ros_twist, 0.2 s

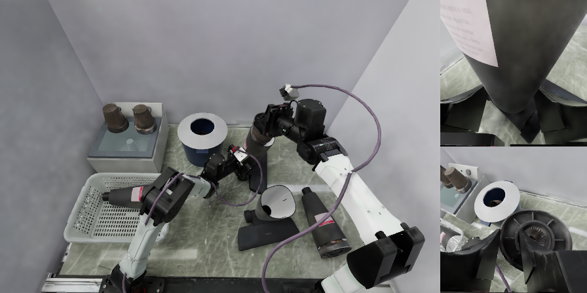R 468 -86 356, 80 54 -26, 48 -84 -24, 33. L 496 -73 93, 62 -79 -3, -78 -61 -13, 74. Camera -60 33 867, 63 2 -78, 6 -100 2

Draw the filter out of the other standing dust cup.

right_twist: {linear: {x: -0.005, y: -0.012, z: 0.108}, angular: {x: 0.01, y: -0.03, z: 0.00}}
right_gripper: {position: 0.000}
left_twist: {linear: {x: 0.000, y: 0.000, z: 0.000}, angular: {x: 0.00, y: 0.00, z: 0.00}}
left_gripper: {position: 0.052}
